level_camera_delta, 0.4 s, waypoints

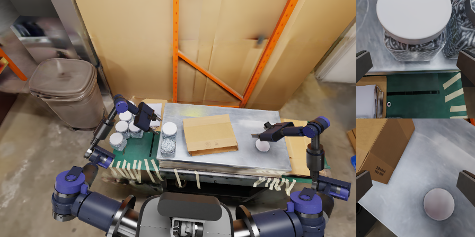R 493 1001 546, -29 85 45, 84 1 54, 90. L -107 1076 619, 62 78 -7, -11 0 -99, 90. Camera 1360, 2 85 53, 100 -2 0

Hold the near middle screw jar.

R448473510498511499500 L497544499495499444500
